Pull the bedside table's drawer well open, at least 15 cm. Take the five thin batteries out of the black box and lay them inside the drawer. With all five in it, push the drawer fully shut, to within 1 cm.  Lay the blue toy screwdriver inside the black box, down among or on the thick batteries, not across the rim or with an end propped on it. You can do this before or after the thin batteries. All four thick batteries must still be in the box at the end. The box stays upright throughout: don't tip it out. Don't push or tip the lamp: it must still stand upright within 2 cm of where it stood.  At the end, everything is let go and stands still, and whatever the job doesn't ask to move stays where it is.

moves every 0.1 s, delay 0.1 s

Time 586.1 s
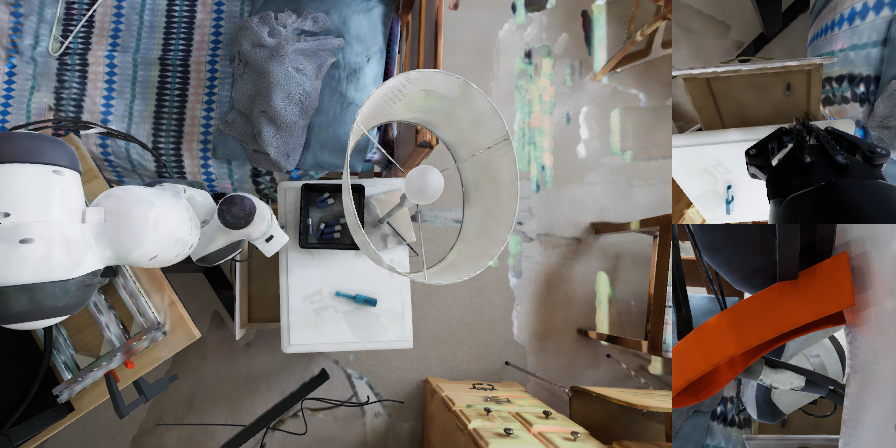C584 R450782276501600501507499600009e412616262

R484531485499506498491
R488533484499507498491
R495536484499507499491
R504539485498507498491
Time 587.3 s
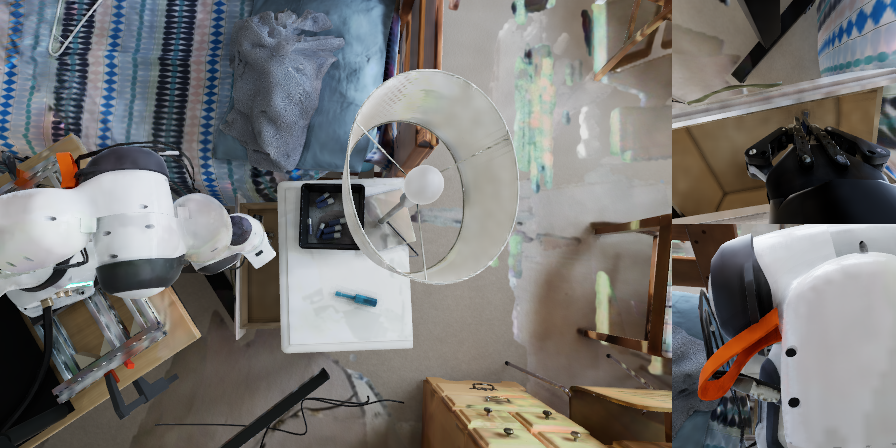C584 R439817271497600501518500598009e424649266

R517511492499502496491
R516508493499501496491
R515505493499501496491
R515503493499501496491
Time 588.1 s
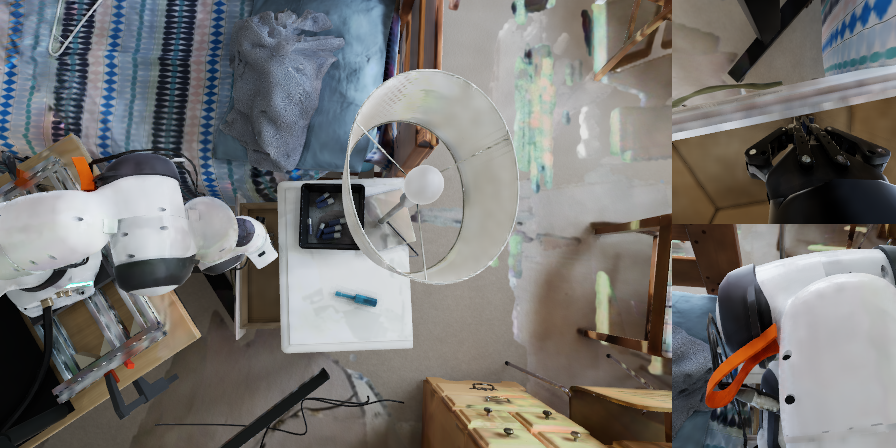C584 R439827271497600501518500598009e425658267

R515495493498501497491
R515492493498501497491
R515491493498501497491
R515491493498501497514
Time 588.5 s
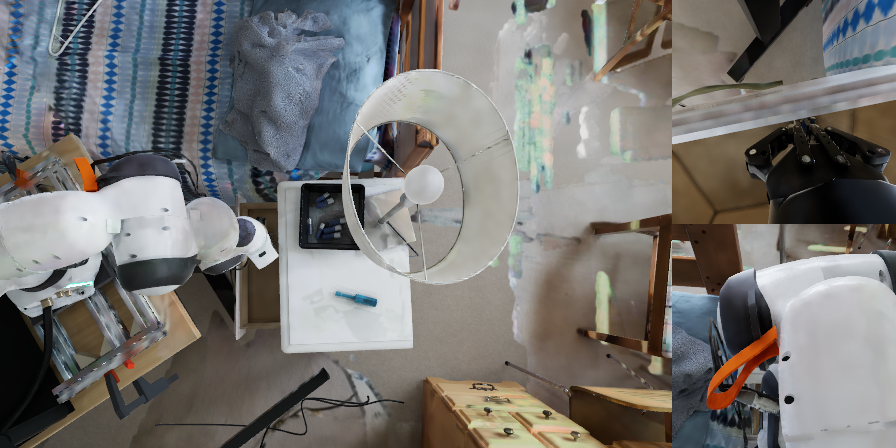C584 R440828271498600501518500598009e425659267

R513492493499501497509
R508492494499500498509
R504493496
R501494499
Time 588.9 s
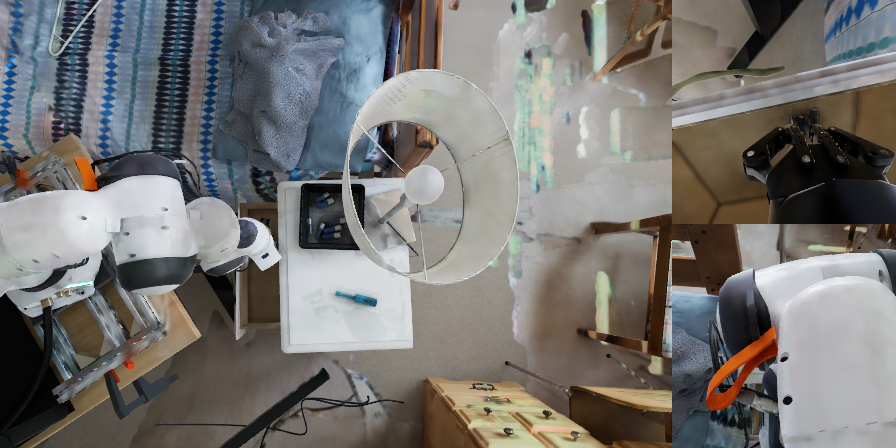C584 R444827269500600500519500598018e425659267

R498495500
R496496501
R495497500
R496498499
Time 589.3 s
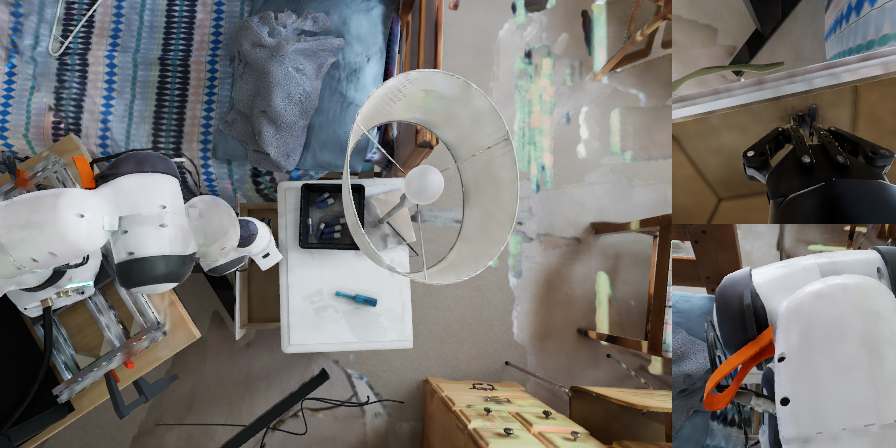C584 R444826270501600500519500598018e424658267

R498499499
hold
hold
hold
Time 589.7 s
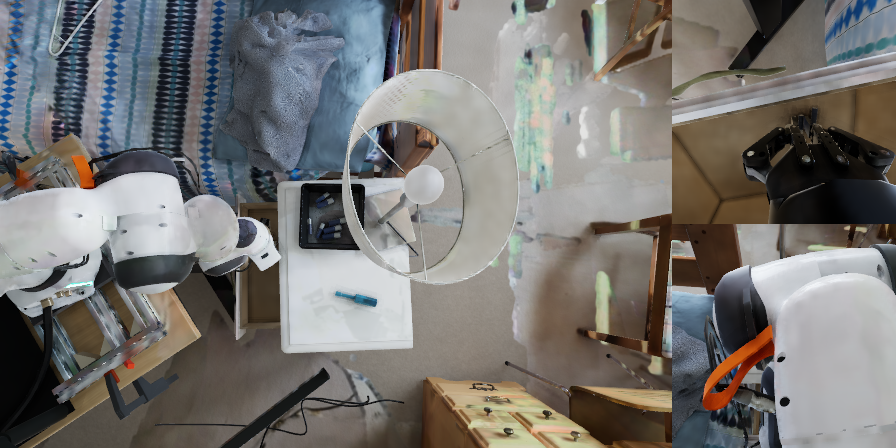C584 R443825269500600500519500598018e424656267

hold
R500490500
R500479500
R501460499500499499500
R501444498
R501430497500497499520
R500422497500495499520
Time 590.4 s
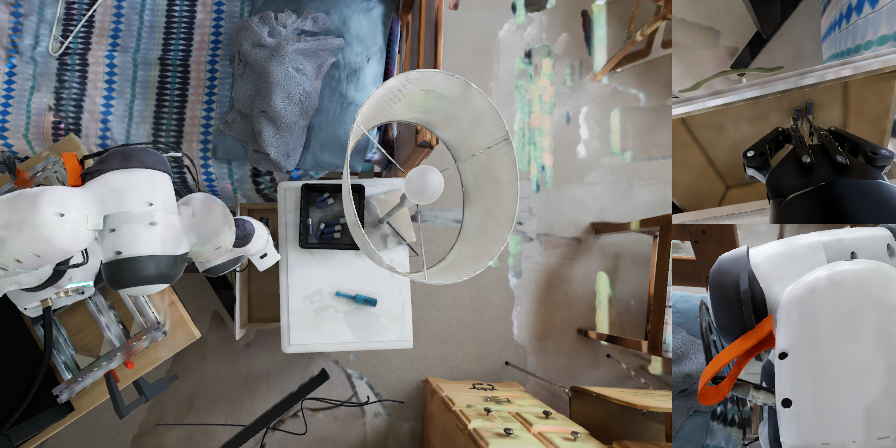C584 R445816269502600500520500598019e423648267

R502418496500494499517
R503418494499494499508
R512422492499493500500
R520426490499493500500
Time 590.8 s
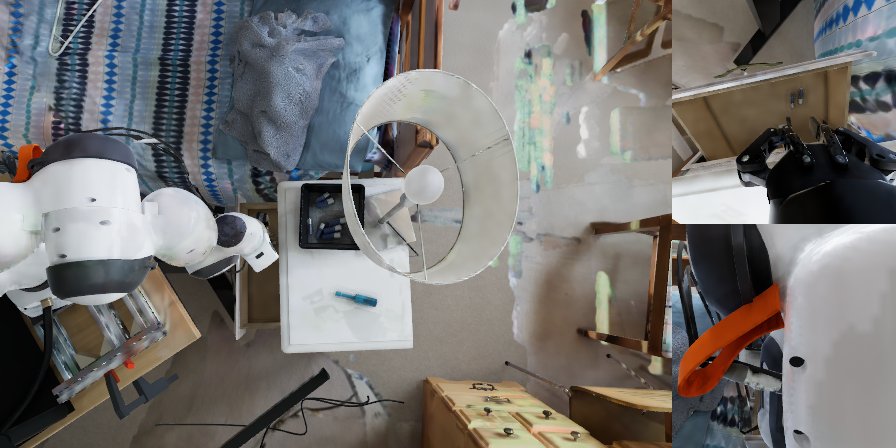C584 R448792269506600500517499599037e417626264

R533433489499493500500
R543439489500492499500
R545451490500492499500
R546463491500493499500
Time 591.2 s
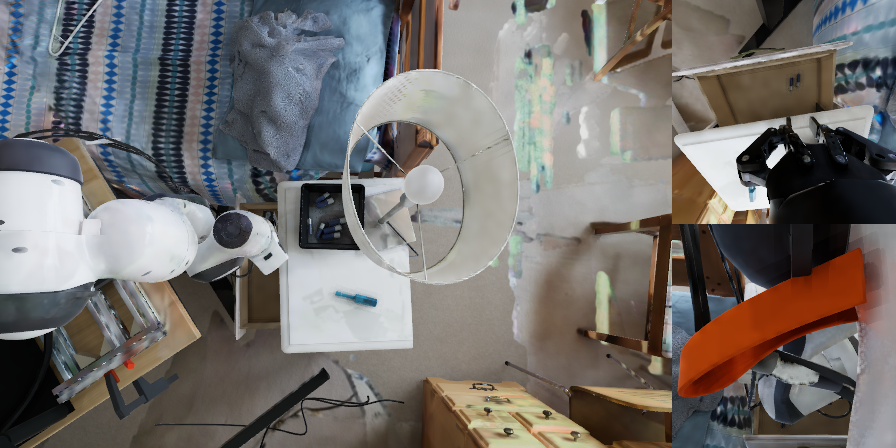C584 R459773266508600501512498599037e409612257

R543473493499493500500
R534484497499494500500
R532492499499495500500
R529496499500495501500
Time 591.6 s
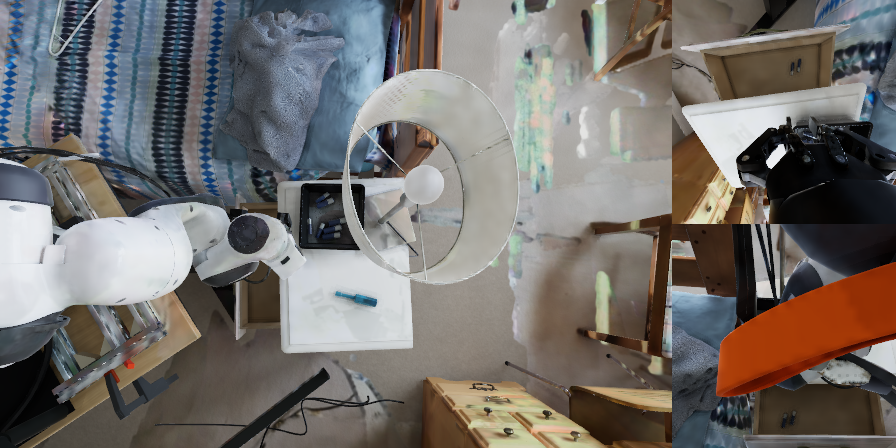C584 R469766265510600500509499600037e406607251

R529498499500495501500
R528500498500496501500e507509495
R526502497500497500500e508510497
R523504499500497501500
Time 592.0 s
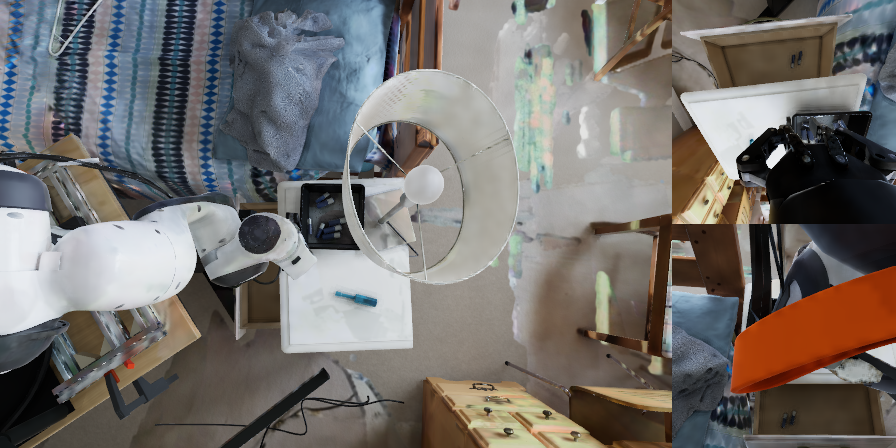C584 R474763264510599500507499600037e406607250

R520506501500497501500
R520507501500497501500
R520507502500497501500
R519506502
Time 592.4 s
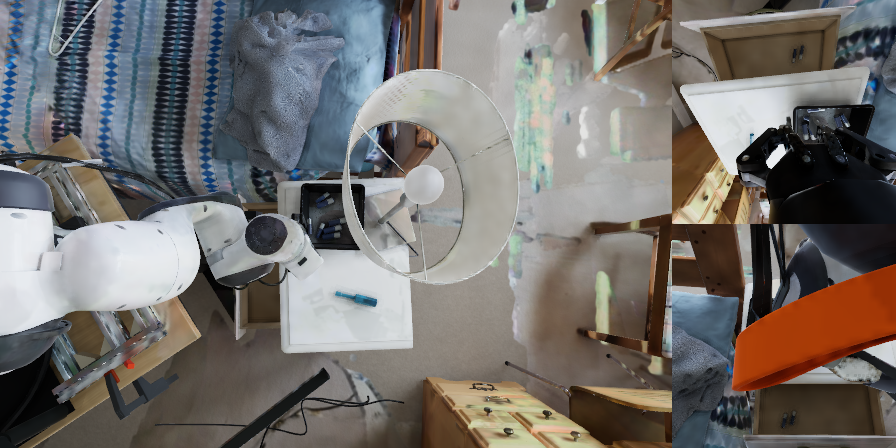C584 R477763263511599500506499600037e406608250

R516506502
R513506502
R511507502
R510507502
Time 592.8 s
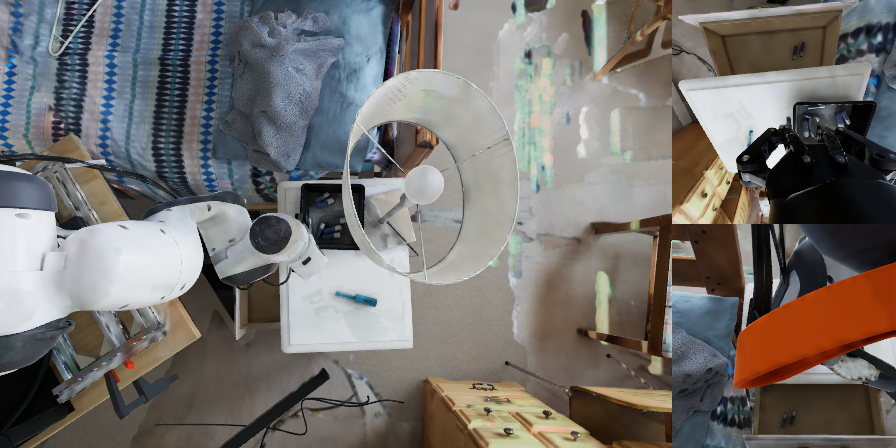C584 R479763263511599500506500600037e407608250

R509506502
R507505501
R504503499
R501501499
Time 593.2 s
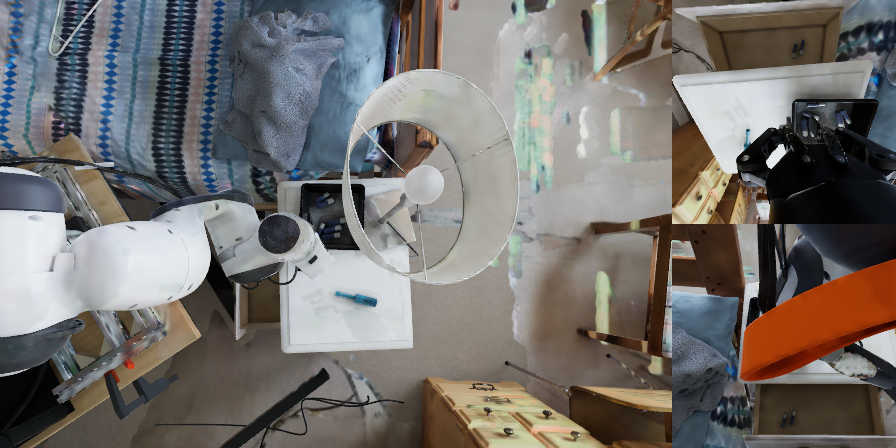C584 R481764264510600500504499600037e408610249

hold
R498498500
R498498501
R498498500
R498498500
R498498500
R498498500
R498498499
R498498499
R499509500
R500519500
R500519500
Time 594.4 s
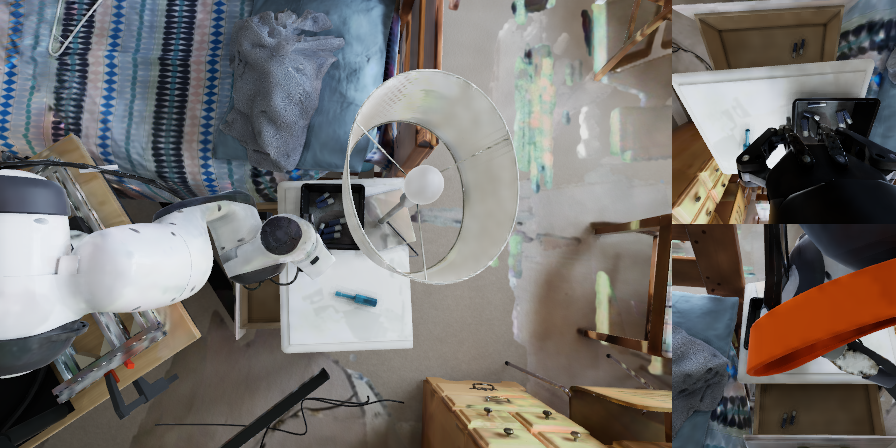C584 R481766264509600501504499600037e409611249

R503525500
R507527500
R511527500
R512523500
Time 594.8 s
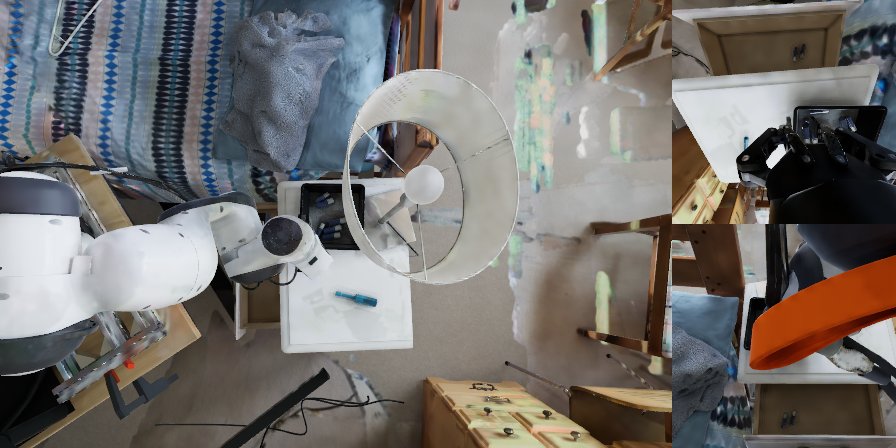C584 R479770264507600501504499600037e411614249

R512521500500500497490
R512519500500500497490
R511518500500500497492
R511515500500500497500
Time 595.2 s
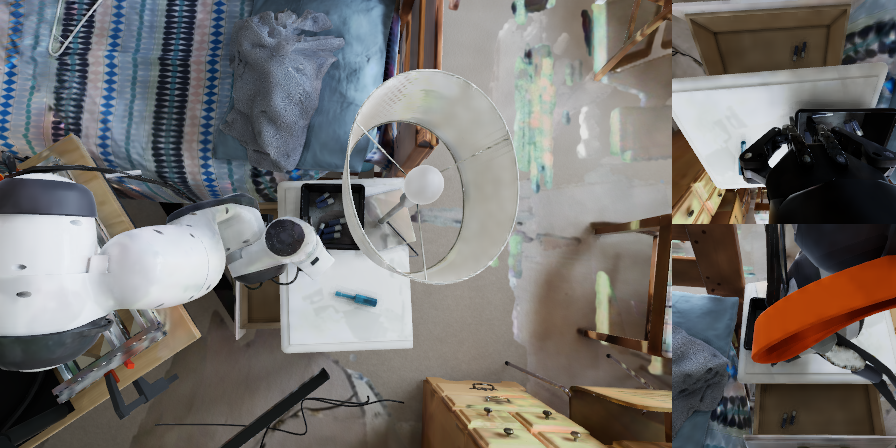C584 R480774264507600501504499600027e413617249

R510515500500500497500
R510516500500500497500
R510517500500500497500
R510515500500500497500
